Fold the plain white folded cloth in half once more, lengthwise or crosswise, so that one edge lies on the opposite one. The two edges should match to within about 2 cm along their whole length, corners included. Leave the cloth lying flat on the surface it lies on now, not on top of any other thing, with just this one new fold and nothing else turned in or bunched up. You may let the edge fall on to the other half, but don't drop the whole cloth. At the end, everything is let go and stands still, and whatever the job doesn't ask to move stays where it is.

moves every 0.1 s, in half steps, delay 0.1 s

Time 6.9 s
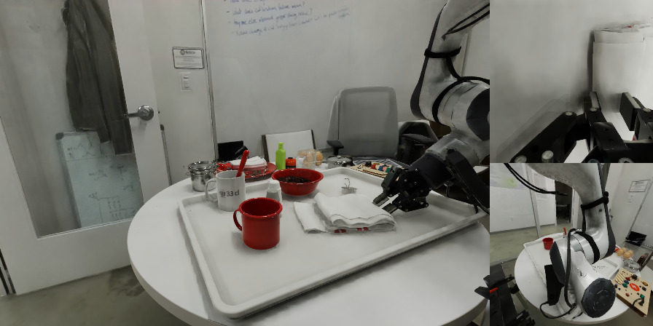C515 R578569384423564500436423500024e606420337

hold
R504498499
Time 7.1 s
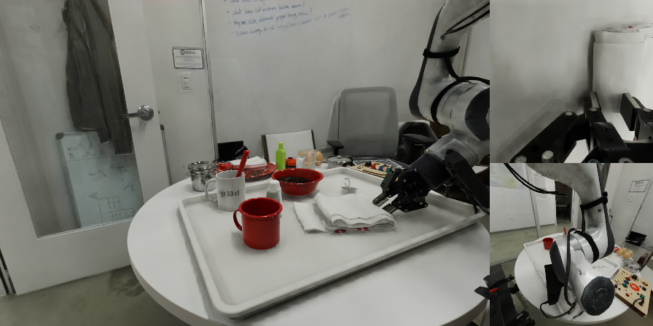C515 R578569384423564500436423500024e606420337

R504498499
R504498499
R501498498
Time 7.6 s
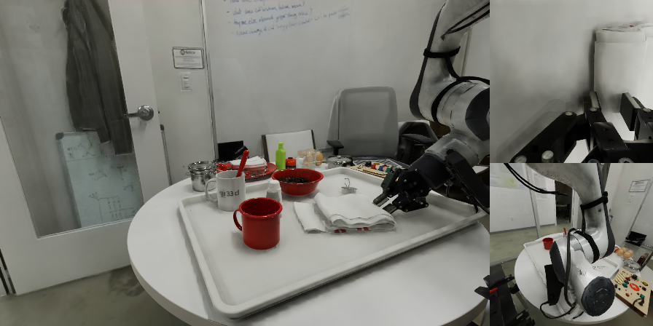C515 R579569384423564500436423500024e606420337

R499498498
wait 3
R500496500500500500476
R500496500500500500476
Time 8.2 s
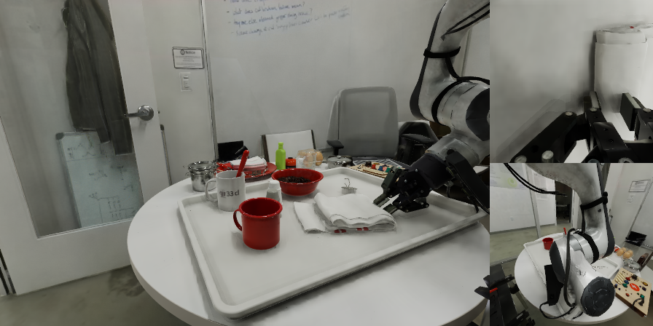C515 R579569384423564500436423500023e606420337

R499496498500500500478
R498496499500500500487
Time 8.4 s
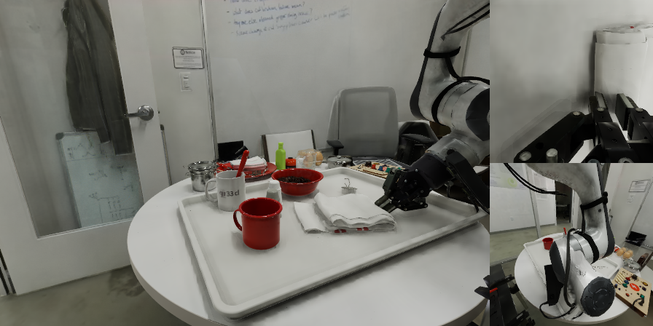C515 R579569384423564500436423500011e606420337

R498496499500500500491
R498496499500500500491
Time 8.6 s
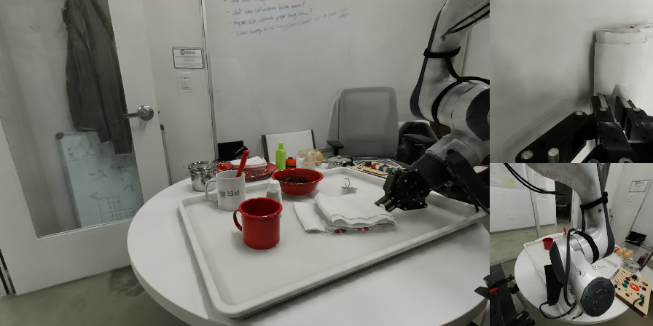C515 R579569384423564500436423501009e606420337

R498496499500500500491
hold
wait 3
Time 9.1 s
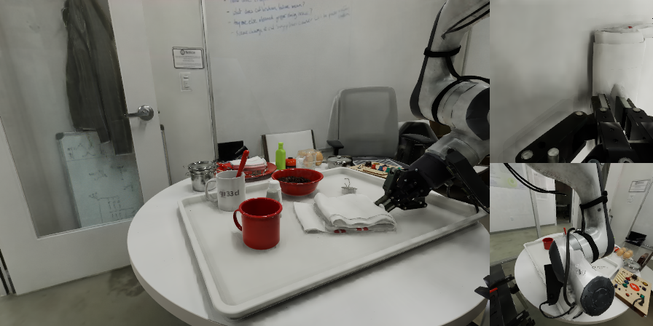C515 R578568384423564500436423501009e606420337

hold
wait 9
R506476500499500484491
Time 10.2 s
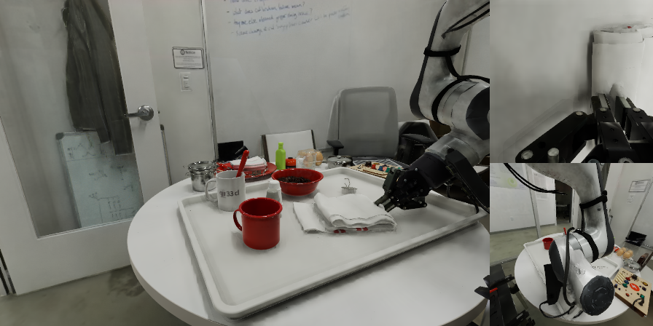C515 R578568384423564500436423501009e606420337

R513450500499500469491
R516420499499498456491
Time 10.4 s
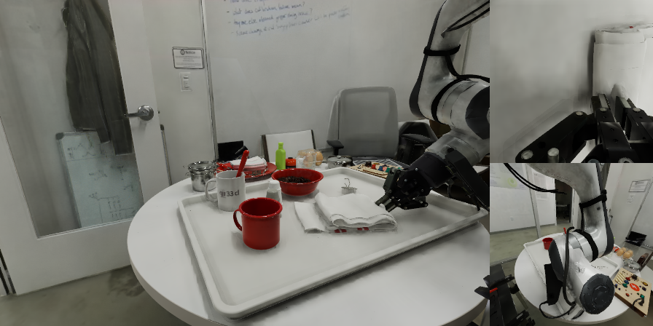C515 R580568384426567501433426501009e605418335

R515394495500496450491
R514388492502498449491
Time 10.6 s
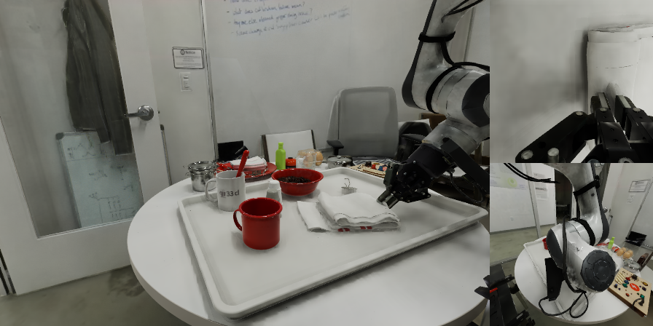C515 R581564385435576500424435502009e604413329

R513392488502498449491
R502410485502500451491
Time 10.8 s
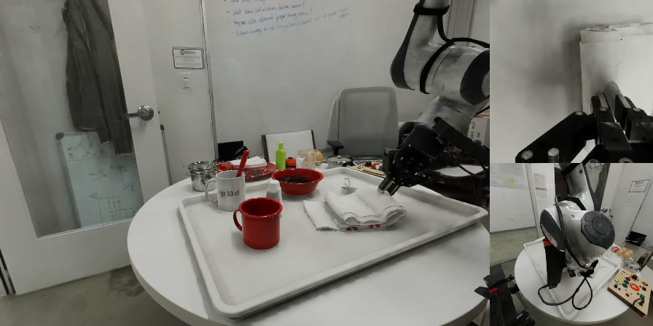C515 R582557386446584500416446501009e604407320

R489426484500500450491
R460454485500500450491
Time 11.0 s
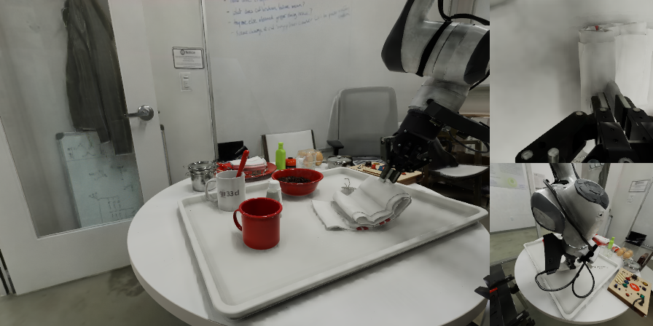C515 R582550386458591500409458501009e606402312

R436478488499498448491
R420502490500498450491
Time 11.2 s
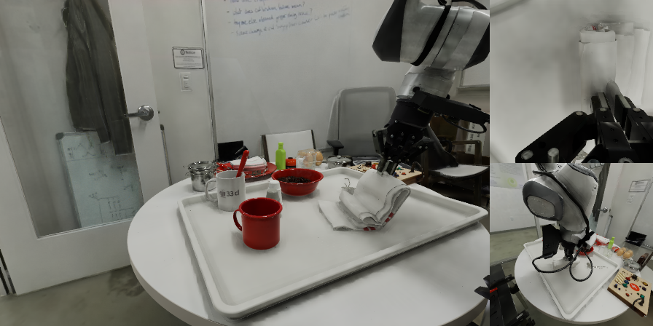C515 R579545385470596500405470501009e607400307

R417520495500500450491
R440526503501500460491
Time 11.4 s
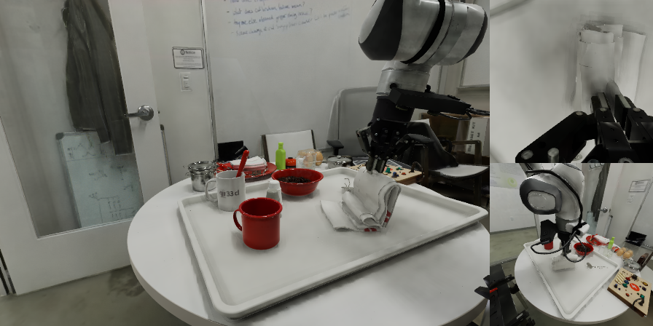C515 R572544383482598500402482500009e604399304

R448538515500500458491
R451548523500500452491
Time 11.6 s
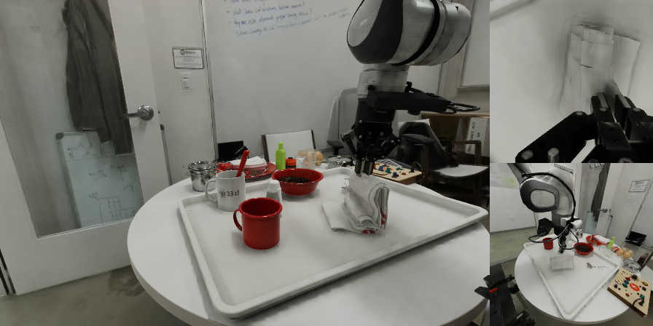C515 R565545381491600500400491501009e601400303

R466544525498500459491
R461550524497500455491
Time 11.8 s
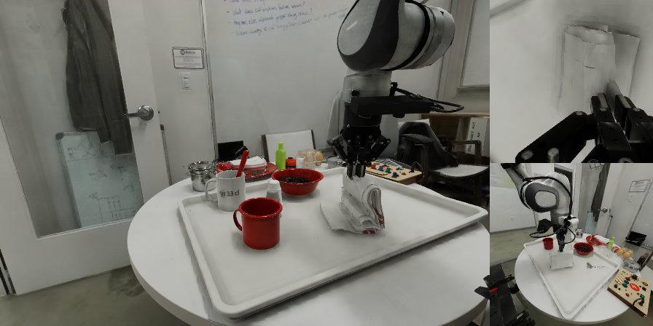C515 R560547381499600501400499501009e596402304

R466552525497498455491
R472550525497498455491
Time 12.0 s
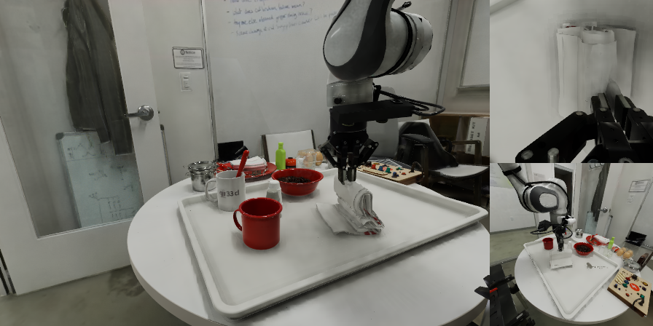C515 R556549381507600501400507501009e589404304

R476548526498498457491
R483544526498500459491
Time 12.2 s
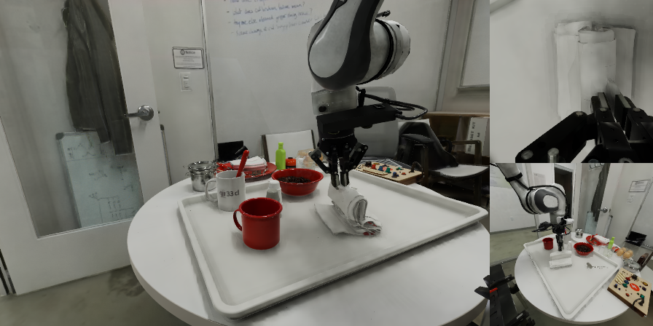C515 R552552381515599501401515501009e583407305

R489540526497500463491
R495534526498498465491
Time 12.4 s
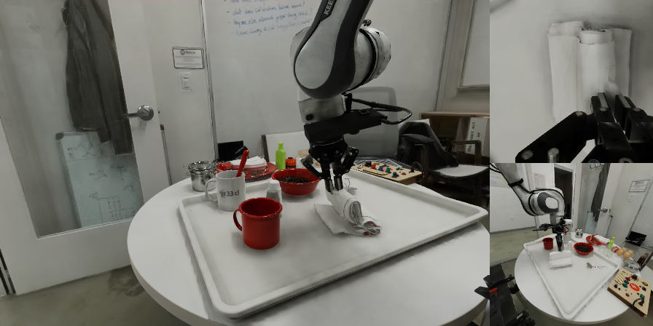C515 R550554381522598500402522501009e578411305

R501528525498498471491
R504524522498498473491
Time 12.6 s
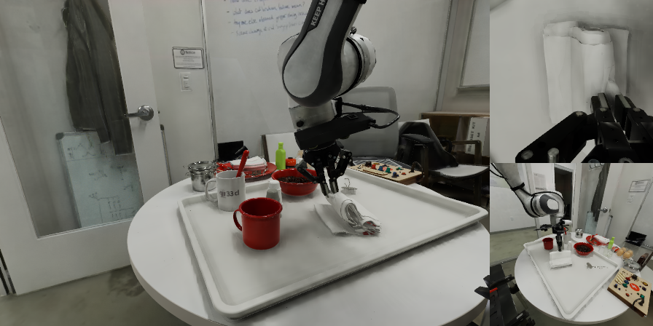C515 R548556382527596500404527501009e574414305

R506522519498498473491
R506520519498498473491
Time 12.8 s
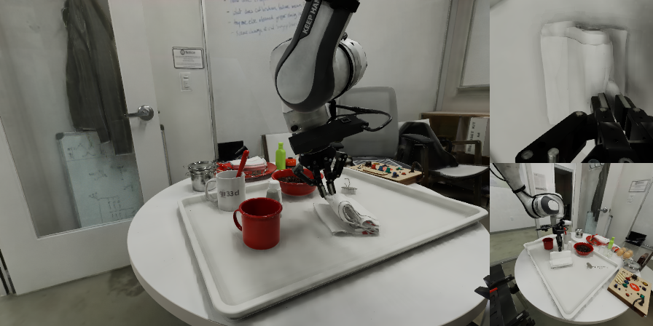C515 R547557382531595500405531501009e572416305

R505520517498498473491
R507518517498498478491
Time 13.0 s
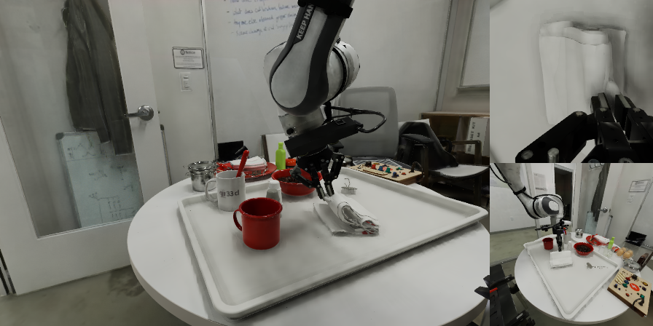C515 R546558382534594500406534501009e570417305

R511516517498498480491
R515512516497498484491
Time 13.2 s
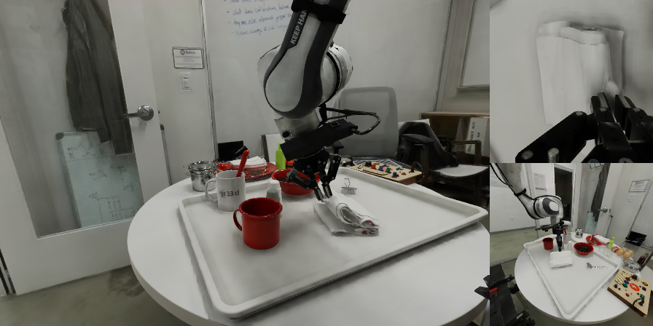C515 R545559382536593500407536501009e568419305

R519510515498500486491
R520506513498500486491
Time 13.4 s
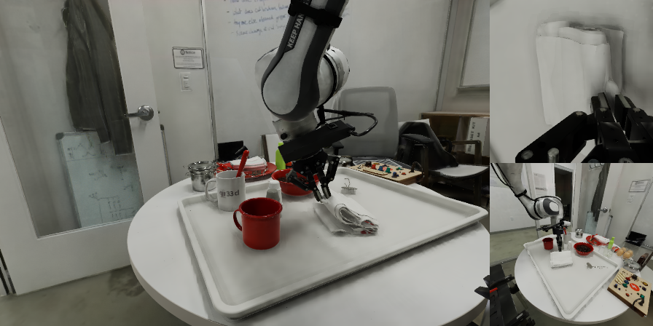C515 R545559383537593500407537501009e567420306

R520506513498500486491
R516508510498498488491
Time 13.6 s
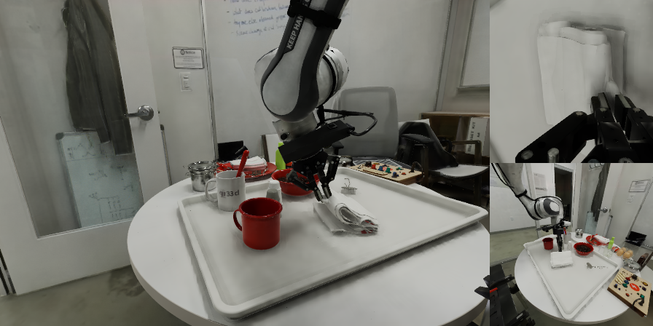C515 R546559383539592500408539501009e567420306

R509508508498498492491
R506506505
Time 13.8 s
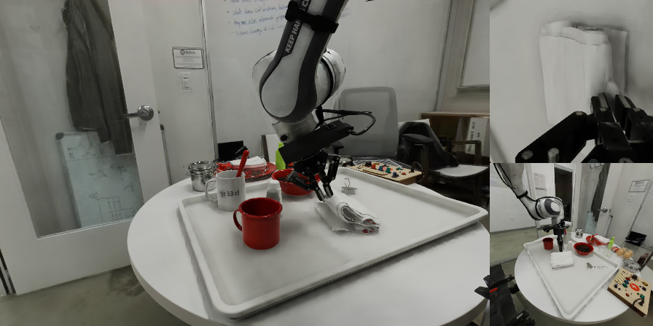C515 R547560384541591500409541501009e566422306

R503502503
hold
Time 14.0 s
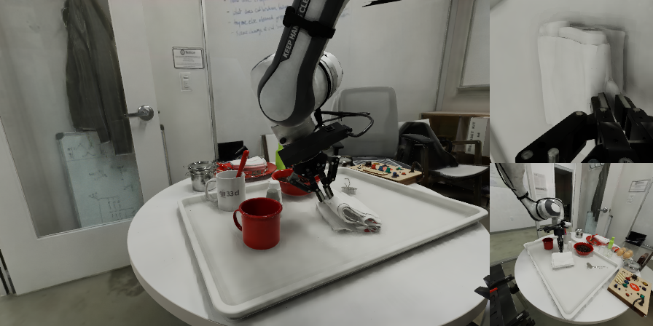C515 R547561384543590500410543500009e565423306

hold
hold
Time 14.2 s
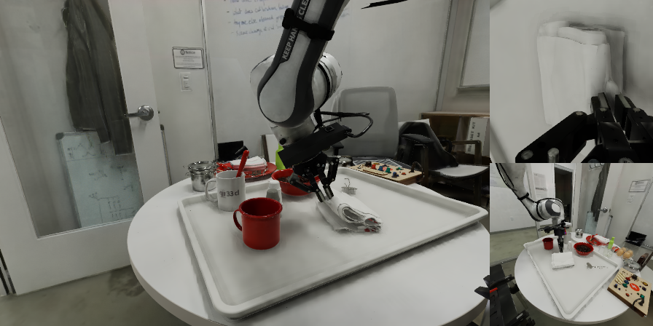C515 R547561385543590500410543500009e565423307

R499498496
R498498494
